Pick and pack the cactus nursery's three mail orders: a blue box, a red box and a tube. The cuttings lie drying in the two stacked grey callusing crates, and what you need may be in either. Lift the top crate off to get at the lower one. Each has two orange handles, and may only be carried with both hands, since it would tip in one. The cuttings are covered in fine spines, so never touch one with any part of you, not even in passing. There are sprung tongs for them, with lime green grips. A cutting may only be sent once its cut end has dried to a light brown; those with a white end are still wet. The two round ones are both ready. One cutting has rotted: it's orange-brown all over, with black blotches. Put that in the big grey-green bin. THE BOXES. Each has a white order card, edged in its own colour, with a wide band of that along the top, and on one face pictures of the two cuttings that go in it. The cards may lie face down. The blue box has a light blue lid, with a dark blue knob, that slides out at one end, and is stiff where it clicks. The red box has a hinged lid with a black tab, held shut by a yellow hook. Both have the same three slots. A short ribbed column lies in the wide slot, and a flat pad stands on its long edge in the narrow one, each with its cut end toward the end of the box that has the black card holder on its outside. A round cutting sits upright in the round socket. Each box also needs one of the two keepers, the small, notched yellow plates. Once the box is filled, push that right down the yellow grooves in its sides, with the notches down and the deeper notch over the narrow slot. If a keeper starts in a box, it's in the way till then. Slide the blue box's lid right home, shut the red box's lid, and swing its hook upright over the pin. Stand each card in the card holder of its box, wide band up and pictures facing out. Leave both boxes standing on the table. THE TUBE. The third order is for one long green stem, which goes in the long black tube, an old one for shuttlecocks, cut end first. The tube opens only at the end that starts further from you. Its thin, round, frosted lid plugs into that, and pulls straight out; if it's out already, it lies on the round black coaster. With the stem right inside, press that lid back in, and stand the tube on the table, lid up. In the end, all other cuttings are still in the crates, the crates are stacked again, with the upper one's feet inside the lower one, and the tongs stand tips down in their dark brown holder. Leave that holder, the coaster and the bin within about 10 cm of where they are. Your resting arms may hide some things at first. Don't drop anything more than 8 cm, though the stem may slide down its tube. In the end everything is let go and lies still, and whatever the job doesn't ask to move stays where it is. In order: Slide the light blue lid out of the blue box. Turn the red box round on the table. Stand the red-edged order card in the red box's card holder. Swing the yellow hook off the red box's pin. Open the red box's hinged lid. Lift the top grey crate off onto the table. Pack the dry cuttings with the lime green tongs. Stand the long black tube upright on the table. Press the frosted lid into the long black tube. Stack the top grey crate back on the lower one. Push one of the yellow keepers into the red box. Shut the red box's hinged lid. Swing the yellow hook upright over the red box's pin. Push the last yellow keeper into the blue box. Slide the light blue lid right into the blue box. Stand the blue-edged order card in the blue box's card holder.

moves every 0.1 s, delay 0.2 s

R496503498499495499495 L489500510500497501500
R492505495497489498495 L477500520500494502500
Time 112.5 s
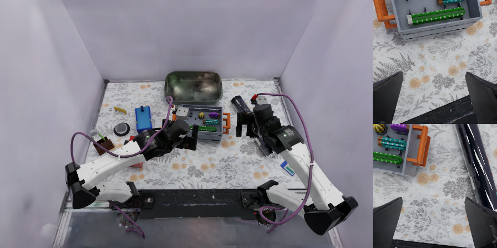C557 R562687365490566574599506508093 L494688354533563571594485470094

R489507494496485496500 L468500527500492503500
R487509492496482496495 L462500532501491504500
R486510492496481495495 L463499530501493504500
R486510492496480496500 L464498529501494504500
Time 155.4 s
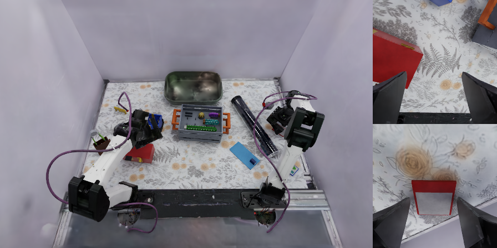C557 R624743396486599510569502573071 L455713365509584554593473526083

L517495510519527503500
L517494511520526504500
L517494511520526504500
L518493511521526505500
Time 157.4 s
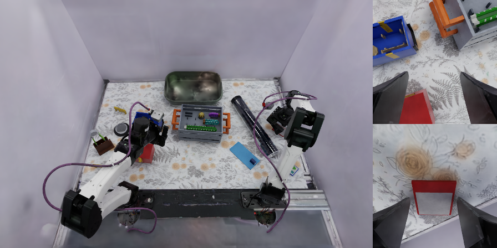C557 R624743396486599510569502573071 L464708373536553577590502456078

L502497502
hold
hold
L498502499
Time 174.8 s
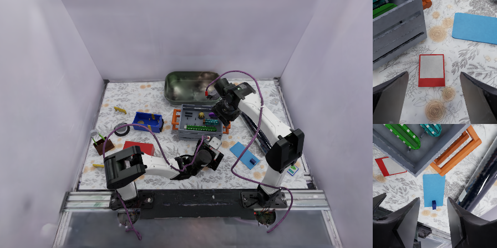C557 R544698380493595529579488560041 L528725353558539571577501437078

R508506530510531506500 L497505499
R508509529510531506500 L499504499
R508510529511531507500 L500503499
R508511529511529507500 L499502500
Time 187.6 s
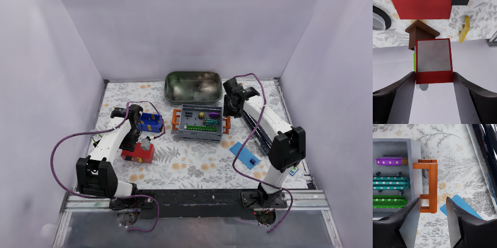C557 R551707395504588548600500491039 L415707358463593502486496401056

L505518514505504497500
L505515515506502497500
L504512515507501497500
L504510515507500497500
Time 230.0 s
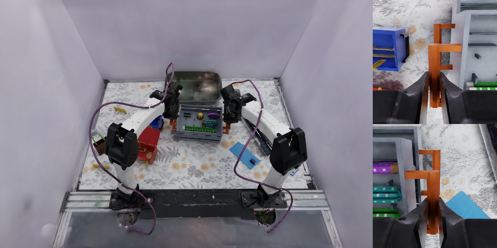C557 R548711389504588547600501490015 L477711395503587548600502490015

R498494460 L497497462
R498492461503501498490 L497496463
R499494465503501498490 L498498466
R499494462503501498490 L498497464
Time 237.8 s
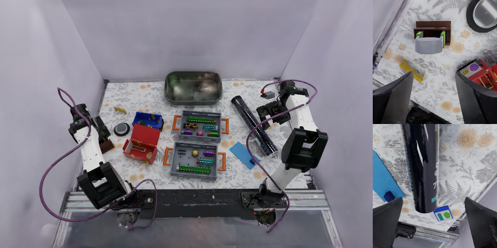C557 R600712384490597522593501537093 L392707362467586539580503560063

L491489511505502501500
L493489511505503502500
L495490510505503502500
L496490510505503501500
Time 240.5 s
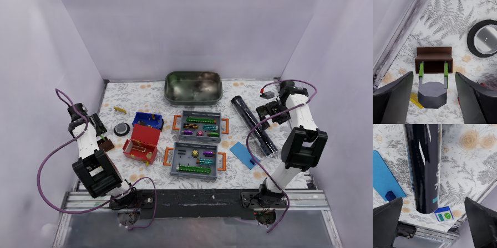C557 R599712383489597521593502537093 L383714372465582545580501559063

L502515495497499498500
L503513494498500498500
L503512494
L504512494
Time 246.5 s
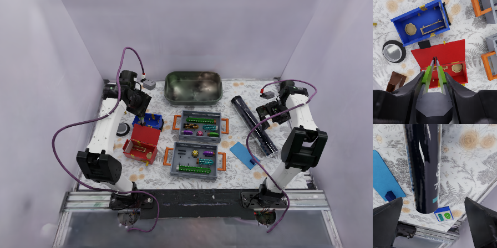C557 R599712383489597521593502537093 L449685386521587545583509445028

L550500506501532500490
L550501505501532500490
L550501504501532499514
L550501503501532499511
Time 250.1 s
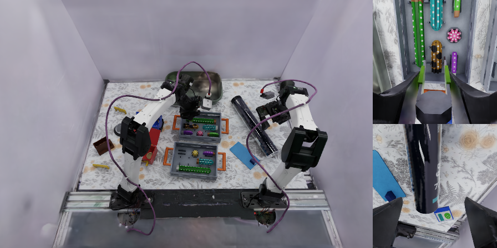C557 R599712383489597521593502537093 L505706395555583507490514402041

L499502501
L499502501
hold
hold
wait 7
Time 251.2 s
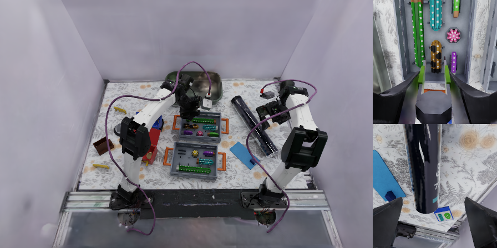C557 R599712383489597521593502537093 L505706395555583506490514401041

L500502501
L500503501
L499503501
L499506501
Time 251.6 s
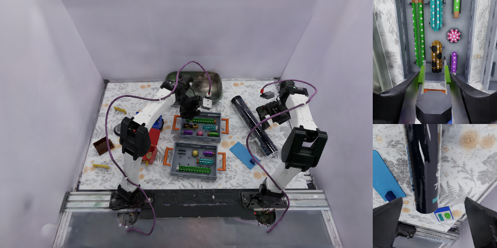C557 R599712383489597521593502537093 L505706395555583507490515402041

L499509501
L499510501
L500513501
L499516501
L499517500
L499518500
L499516500
L499516500
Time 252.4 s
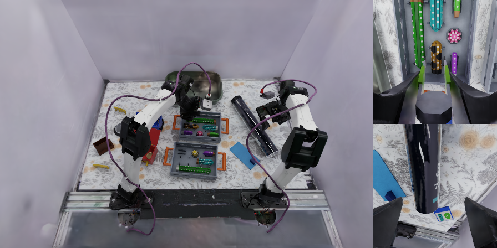C557 R599712383489597521593502537093 L505708396555583506490514401041

L499515500
L499514500
L499513500
L499513500
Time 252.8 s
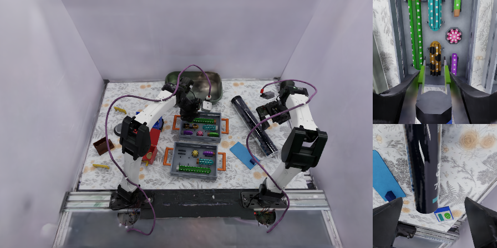C557 R599712383489597521593502537093 L505711396555583506490514401041

L499512500
L499511500
L499510500
L499507499
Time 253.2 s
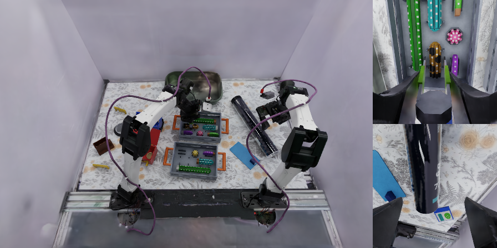C557 R599712383489597521593502537093 L505714396555584506490513401041

L499504500
L498505499
L498505498
L498505498
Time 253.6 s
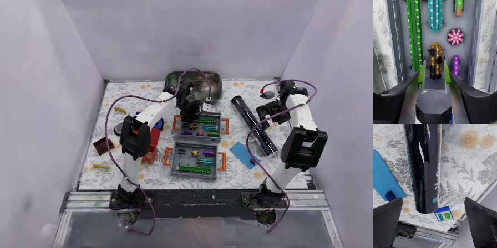C557 R599712383489597521593502537093 L505714396555583506490514401041

L498503498
hold
L500495501
L500495500
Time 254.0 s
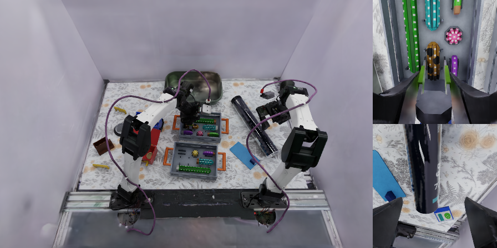C557 R599712383489597521593502537093 L505717395554584505490513401041

L500495500
L499495499
L499495499
L500495499
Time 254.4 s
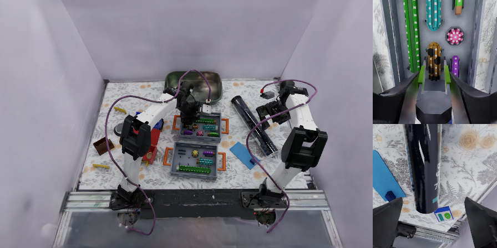C557 R599712383489597521593502537093 L505717396554584506490513401041

L500497500
hold
hold
hold
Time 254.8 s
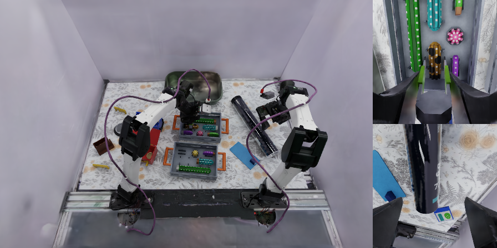C557 R599712383489597521593502537093 L505715396555583507490514402041

L500501500499500500486
L500501500499500500486
L500501500499500500488
L500501499499500500492
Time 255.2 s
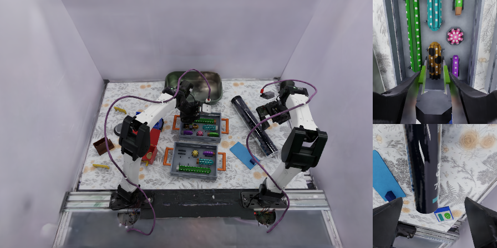C557 R599712383489597521593502537093 L505715396555583507490514402036

L500501499499500500492
L500501499499500500492
L500491499
L500480499
L501467500
L501459500
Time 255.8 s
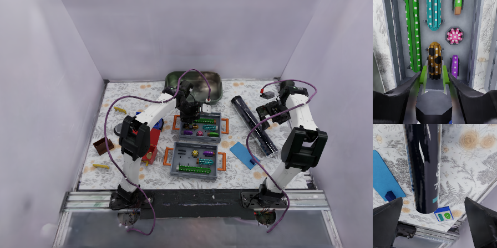C557 R599712383489597522593502537093 L505714395555584506490514401036

L498461505499496500490
L494469509498492501490
L488485518497484501490
L484497526497478501490
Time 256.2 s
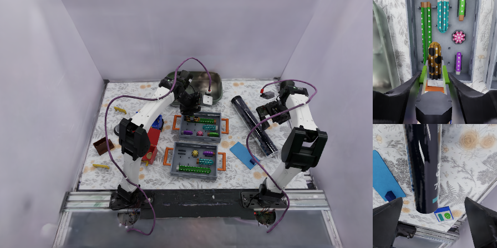C557 R599712383489597522593502537093 L506696397558581512492520402036

L480503534498473499490
L479502542500471498490
L483498547503470495490
L486495550505471493490
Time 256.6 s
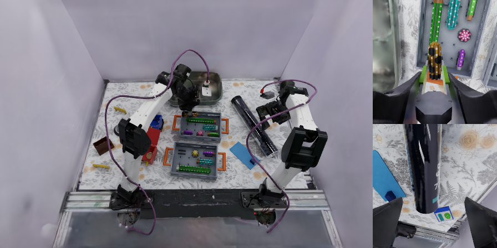C557 R599712383489597522593502537093 L501693402555581521511518402035

L487493551506471492490
L487493552507470491490
L487493553507470490490
L486494553507470490490
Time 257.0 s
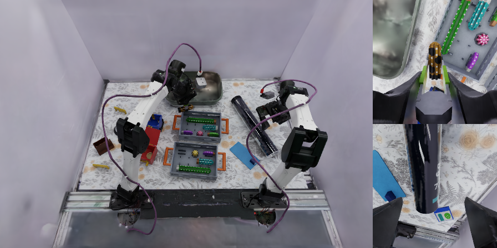C557 R599712383489597522593502537093 L496691412551578536535519408035

L486497554506470490490
L485499555505470489490
L485498555506470488490
L484498554506470488490
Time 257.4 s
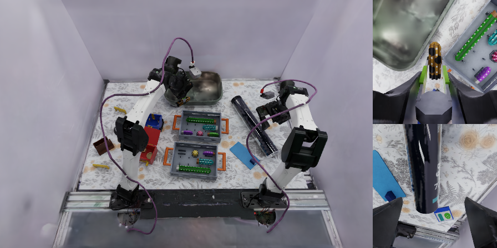C557 R599712383489597522593502537093 L492690422546573550559518421035

L484496553506470487490
L484494554507470487490
L484495553508471486490
L483496552508471486490
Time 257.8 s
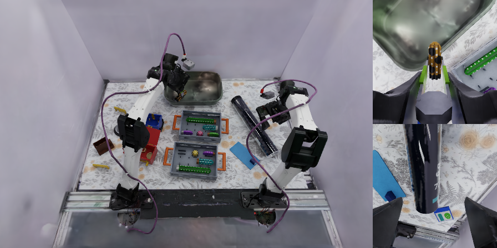C557 R599712384489597522593502537093 L488691433538569562578512438035

L483505548508473486490
L485512545508476487490
L489522535508482490490
L492532527506488494490
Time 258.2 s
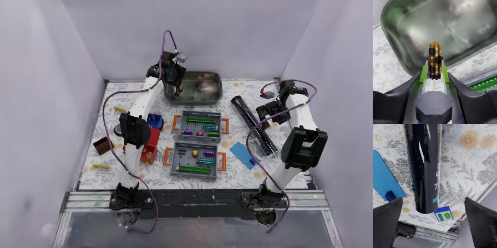C557 R599712384489597522593502537093 L484692442530564571591505458035

L495531520506492496490
L496513518509494496490
L497501518511495496490
L496490516512496496490
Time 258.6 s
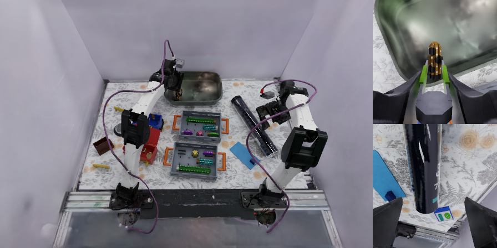C557 R599712384489597522593502537093 L483708445526567570593501464035

L496486515511496496490
L496483514511496497490
L496482514511496497490
L495484513510497497490
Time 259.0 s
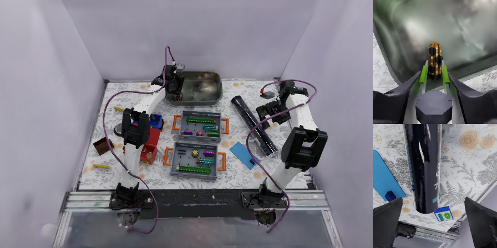C557 R599712384489597522593502537093 L483714445526566571594501465035

L495486511509497497490
L495486511509497497490
L494487510509496498490
L494485509508496498490
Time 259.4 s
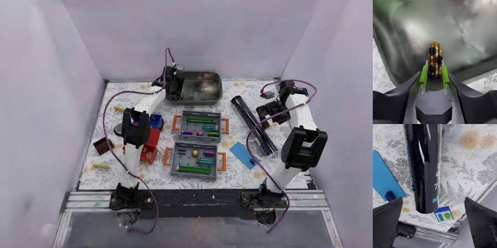C557 R599712384489597522593502537093 L483715446526564572594501465035

L494484509508496498490
L494482508507497498490
L494482508507497498490
L494482508507497498490
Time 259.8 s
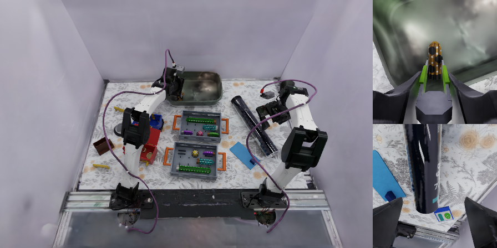C557 R599712384489597522593502537093 L483716446527563573594501465035

L494482508507497498490
L494482508507497498490
L496484508506497498490
L497488506504498499490
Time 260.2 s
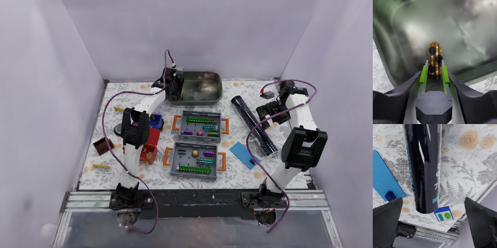C557 R599712384489597522593502537093 L483715447526561574594501466035

L499496503
L501502501
L501504500
L501503500
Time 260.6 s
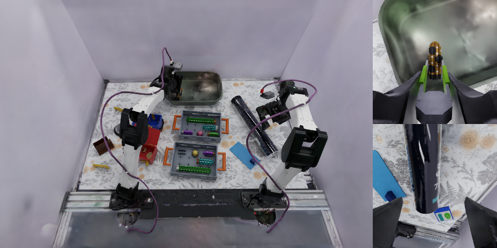C557 R599712384489597522593502537093 L482711449526558578595501468035

L501503500
L501503500
L501503500
L501503500
L501503500
L501503500
L501503500
L501503500
L501504500
L501505500
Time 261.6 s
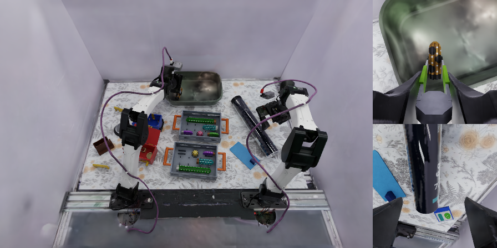C557 R599712384489597522593502537093 L482710449526558578595501468035

L501505500
L501505500
L501506500
L501505500
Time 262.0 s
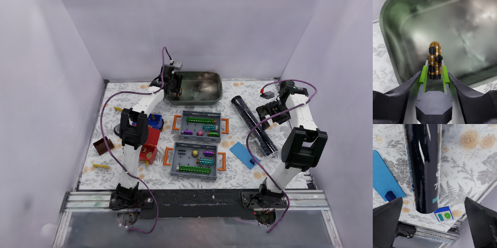C557 R599712384489597522593502537093 L482710449526558578595501468035

L501505500
L501503500
hold
hold
hold
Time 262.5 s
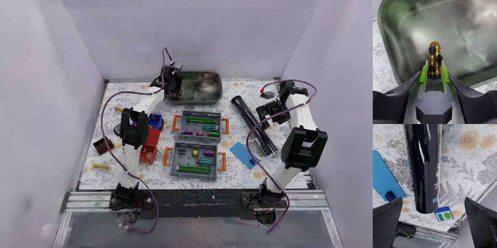C557 R599712384489597522593502537093 L482712449525559577595501468035

hold
L500499500501500500507
hold
hold
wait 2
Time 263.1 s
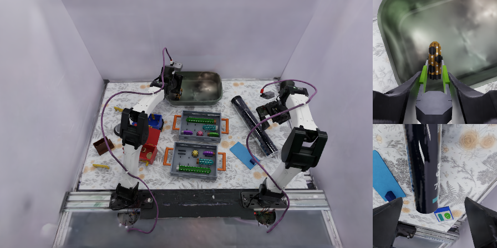C557 R599712384489597522593502537093 L482712449525559577595501468036

L500499500500500500509
hold
hold
hold
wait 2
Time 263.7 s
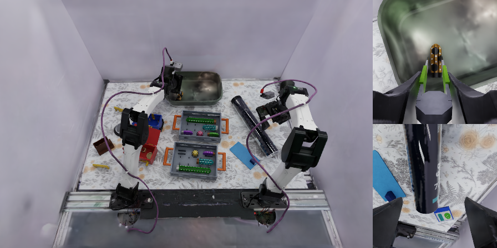C557 R599712384489597522593502537093 L482712449525558577595501468036

hold
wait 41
L500488500
L500476500
L500455500
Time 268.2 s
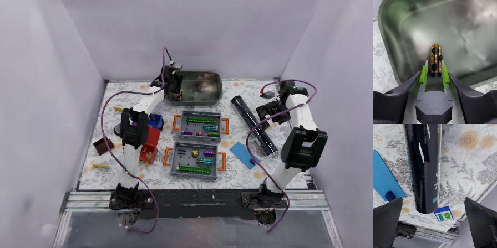C557 R599712384489597522593502537093 L482711449525559577595501468036

L499443498
L502452483499504501500
L505473467497508503500
L509507451491513507500
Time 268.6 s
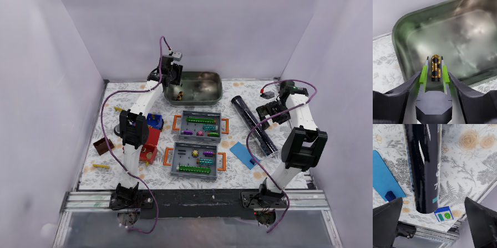C557 R599712384489597522593502537093 L482687451527550582595501468036

L513511444490516509500
L519501448493518508500
L522495448495520507500
L520497448496521507500
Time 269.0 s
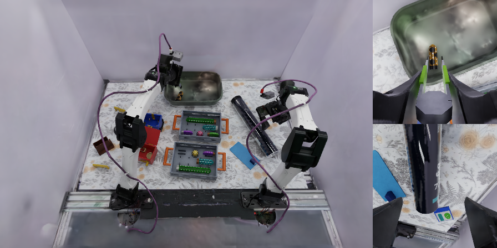C557 R599712384489597522593502537093 L484690439531559575591504460036

L516503449494520507500
L516505447494520507490
L518505447494521507490
L517507447494520507480
